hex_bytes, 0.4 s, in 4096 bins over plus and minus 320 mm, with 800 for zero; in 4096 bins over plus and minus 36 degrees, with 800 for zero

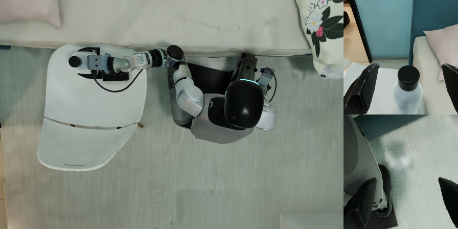R 435 1628 -49, 20 90 39, 90 -2 -43, 78. L -338 1152 26, -99 13 4, 5 1 100, 77. Camera 1898, -1 99 -14, 100 1 0

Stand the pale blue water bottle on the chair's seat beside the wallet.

800800800800800800000802801800800800800003
